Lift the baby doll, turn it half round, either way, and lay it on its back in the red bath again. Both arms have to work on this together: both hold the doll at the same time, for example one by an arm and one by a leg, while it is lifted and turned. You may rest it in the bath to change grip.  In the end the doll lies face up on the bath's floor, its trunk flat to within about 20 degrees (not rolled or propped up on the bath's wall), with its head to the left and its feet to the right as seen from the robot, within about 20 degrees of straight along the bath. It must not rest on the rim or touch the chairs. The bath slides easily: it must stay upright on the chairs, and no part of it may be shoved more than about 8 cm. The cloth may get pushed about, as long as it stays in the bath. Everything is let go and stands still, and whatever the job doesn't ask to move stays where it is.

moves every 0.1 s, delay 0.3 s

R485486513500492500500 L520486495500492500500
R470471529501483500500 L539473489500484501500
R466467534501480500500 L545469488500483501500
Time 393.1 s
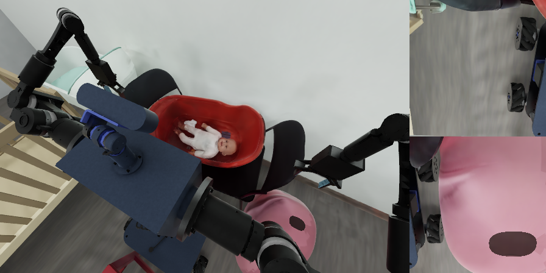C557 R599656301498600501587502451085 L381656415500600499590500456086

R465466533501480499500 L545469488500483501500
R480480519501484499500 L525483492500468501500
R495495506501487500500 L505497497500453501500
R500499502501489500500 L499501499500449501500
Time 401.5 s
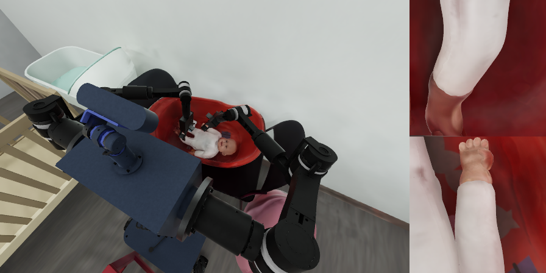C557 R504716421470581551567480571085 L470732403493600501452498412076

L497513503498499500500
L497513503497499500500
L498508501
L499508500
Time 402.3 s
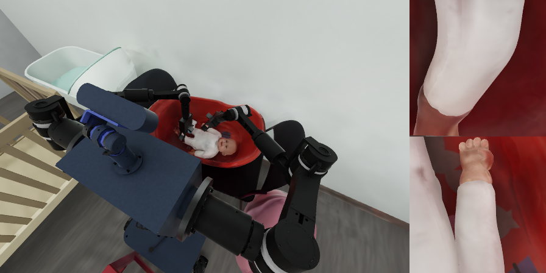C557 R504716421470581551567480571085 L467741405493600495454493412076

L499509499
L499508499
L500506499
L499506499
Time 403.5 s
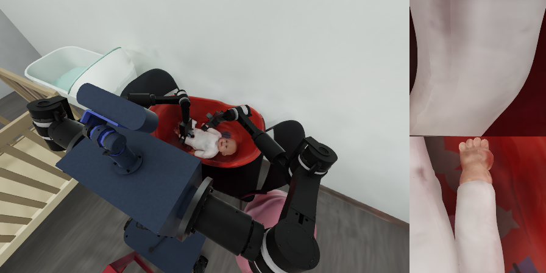C557 R504716421470581551567480571085 L467751404493600493455491411076

L500503500
L500503499
L500502499
L500502500
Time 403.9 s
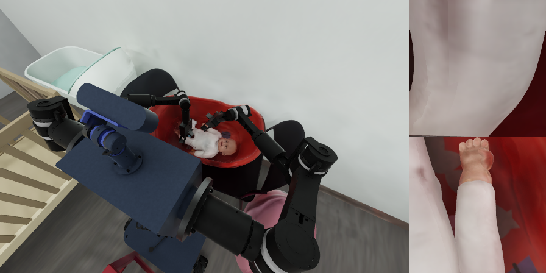C557 R504716421470581551567480571085 L467752404493600493455491411076

L500503500
L499503499
L499502499
L500501500499500500492
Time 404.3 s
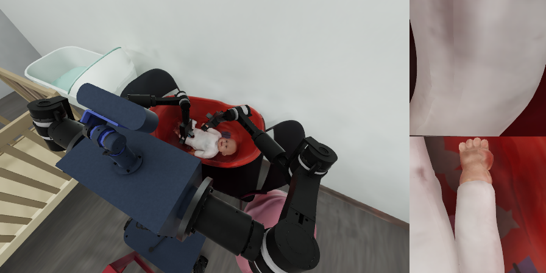C557 R504716421470581551567480571085 L467753405494600493455491411076

L500500499499500500492
L499500499500500501484
L499500499500501501484
L498499498500501501484
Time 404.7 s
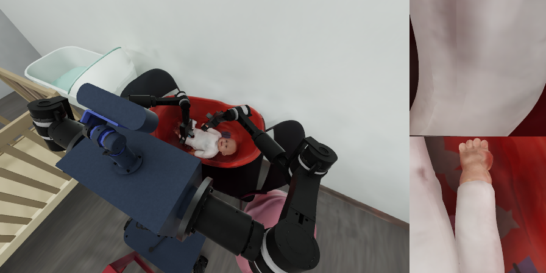C557 R504716421470581551567480571085 L467753405494600493455491411072

L497500498500502501484
L499499500500501500484
L499500500500501500484
L499500500499501500492
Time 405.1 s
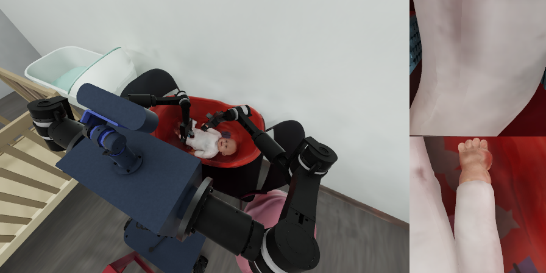C557 R504716421470581551567480571085 L467753404493600493455491411052

L500500500499500500492
L500500499502501499492
L501500500504501498490
L501499501505502497490
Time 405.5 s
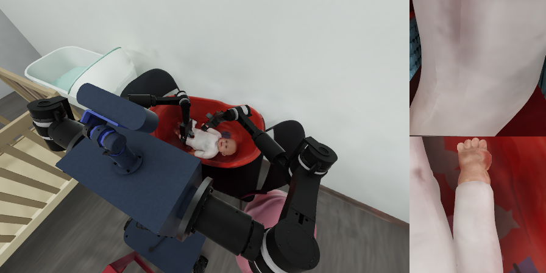C557 R504716421470581551567480571085 L467753404493600493455491411052

L500499502506502497490
L500500502507502497490
L501499503507502497490
L501499503506501497490
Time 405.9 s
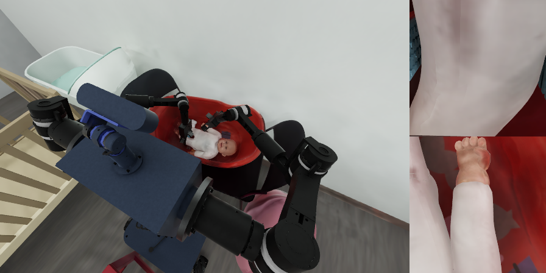C557 R504716421470581551567480571085 L467752404497600500453498412051

L500500501505501497490
L500500501
hold
hold
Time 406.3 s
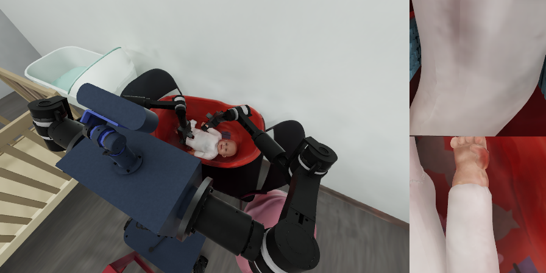C557 R504716421470581551567480571085 L468752405502600509450508414051

hold
R501505501500500499492
R502511503499500498492
R503513504499500498484
R502513504499500499488
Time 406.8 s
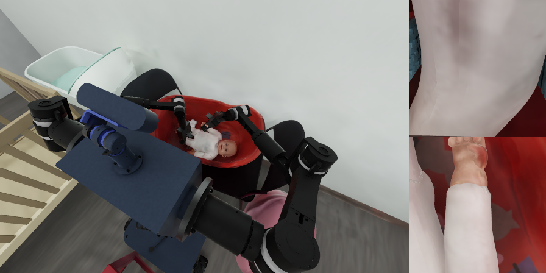C557 R504717421470581551567480571084 L468752405502600509450509414051

R502510502499500499492
R500510502
R499512502499499499500
R499514502499499498500
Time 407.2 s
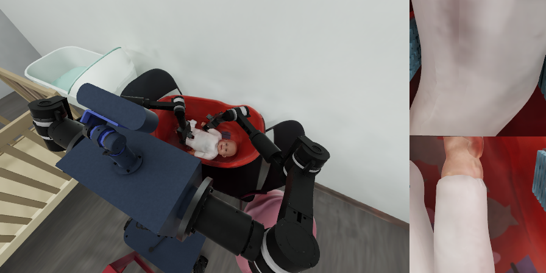C557 R505722422472582549567480572063 L468752405502600509450509414051

R498514503
R498512503499500498500
R497511503
R495511505499499499500
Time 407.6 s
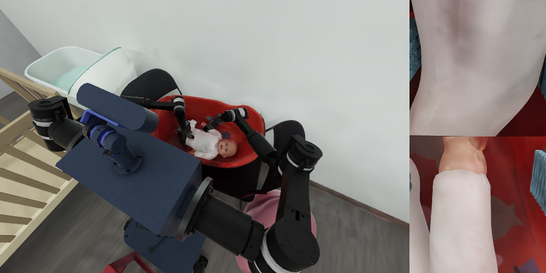C557 R505727423474583548566479573063 L468752405502600509450509414051

R496513505
R495512505499500499500
R495510504
R495510504500500500492
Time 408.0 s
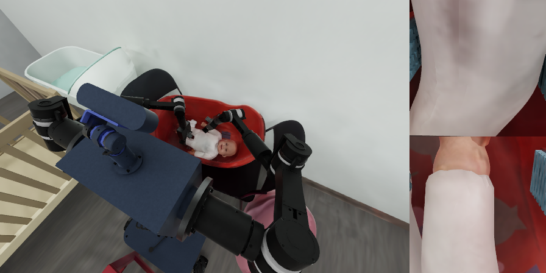C557 R504733425475585547564478573063 L468752405502600509450509414051

R494512503500500500492
R494513503500500500489
R495509503
R497504501500500500484
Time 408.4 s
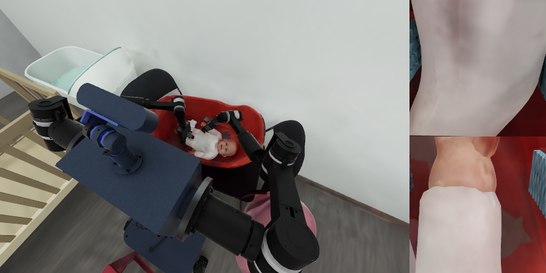C557 R502737427476585547564478573054 L468752405502600509450509414051

R499500500500500500484
R499500499500500500484
R500501500500500500484
R500500500499500500484
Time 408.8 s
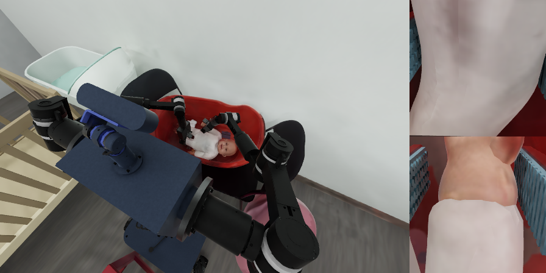C557 R501739428476585547564478573034 L468752405502600509451509413051

R500500500500500500484
R500500500500500500484
R501500500500500500492
R499500500500500500492
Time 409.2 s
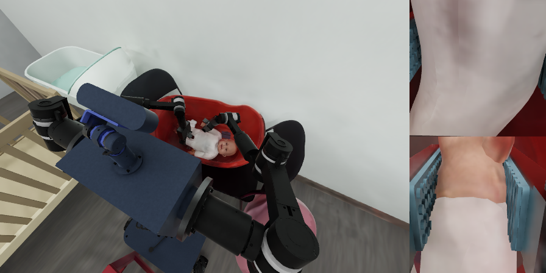C557 R501740428476585547564478573027 L468752405502600509450509414051

R500496500500500500492 L500496500
R500492499 L500492500
R501483500 L500483500
R501475501 L500474500
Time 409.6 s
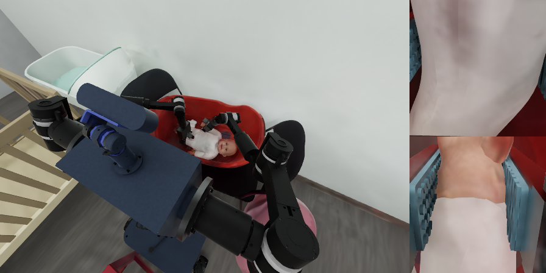C557 R501739428476585547565478573026 L467752405502600509450509414051

R501465501 L500465501
R501458500 L500458501
R502475501 L501475501
R503493502 L501494501
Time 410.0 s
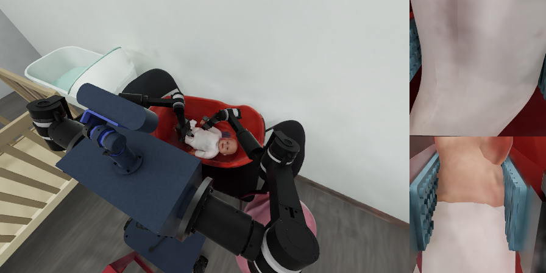C557 R500729428476585546564478573025 L467741404501600509448508415051

hold
hold
hold
hold
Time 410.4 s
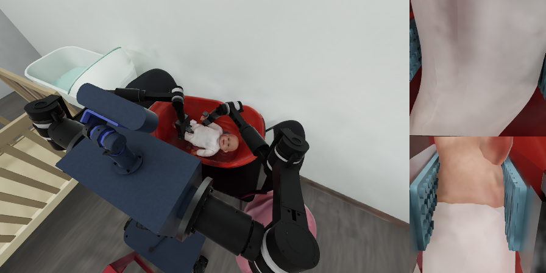C557 R501722428476585547565478573025 L468735404502600509449509414051

R501477499500501500475 L500476501
R503453499500502500490 L500453502500501501490
R508445501501505500490 L502447505501503501490
R510445499501507500490 L502447507502505502490
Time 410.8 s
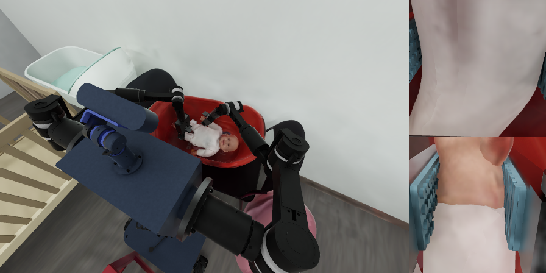C557 R501719428476585547565479573025 L467731404501600509448508415051

R513446497502510501490 L503446510503507503490
R515447496502513501490 L504447512503510503490
R518450494503515501490 L505449513504512504490
R518452492504516502490 L507451514506513505490
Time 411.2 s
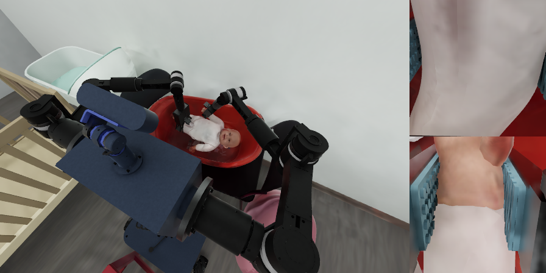C557 R504695427480584550574479564025 L468708407499599511441508420051

R520457490504516502490 L508456513507513505490
R517462488504516502490 L509460512507513504490
R517467487504517502490 L510464511507513504490
R516469487504517502490 L510467511507513504490
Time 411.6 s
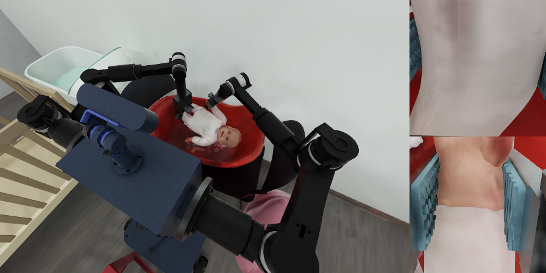C557 R512676423491581558588480542025 L470687413495598519425509434051

R514472486504516501490 L511469511508513503490
R513474484504516501490 L512471510508513503490
R512477484504516501490 L513473510508513503490
R512479484503516501490 L514474510509513502490
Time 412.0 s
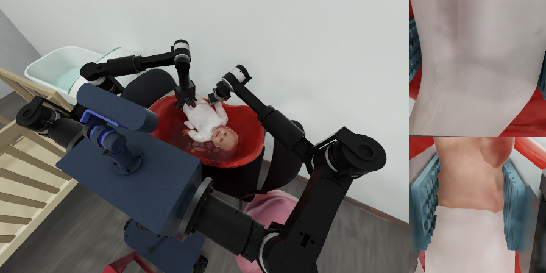C557 R519662417504578563597482516024 L474672418494595531413510453051

R510481484503516501490 L515477510508514501490
R510483483502517501490 L516478510508514501490
R507488487501513501490 L513484508506511501490
R504492491501509500490 L510489507504508500490
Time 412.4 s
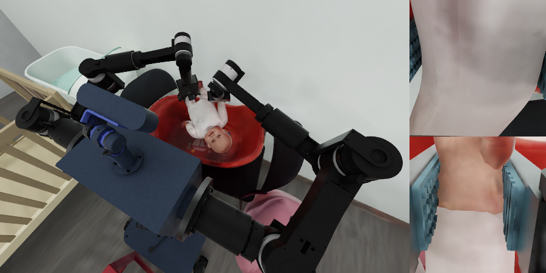C557 R524653410519575563598484489024 L480661422499590543404512474051

R504494492501509500490 L510491506504508500490
R503495493500508501490 L509492505504507500490
R502496494500508501490 L509493505503507500490
R502497494500509501490 L510493506503508500490
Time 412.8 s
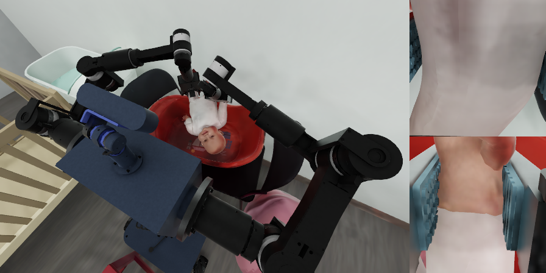C557 R527649405530574560594486470024 L485656425505587550401512489051

R503497493500509501490 L511493506504508500490
R502497494500507501490 L509494505503506500490
R502498495499507502490 L509495505503507500490
R502499495499509503490 L512495506503509500490
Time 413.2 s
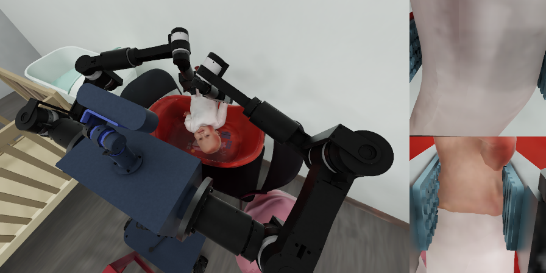C557 R529648402537575556590488457024 L490653427511584553401512501051

R502499494499510502490 L512495507503508500490
R501499495500508501490 L509496505502506500490
R500501496499508502490 L510497505502507500490
R501503496499509503490 L512498506502508500490
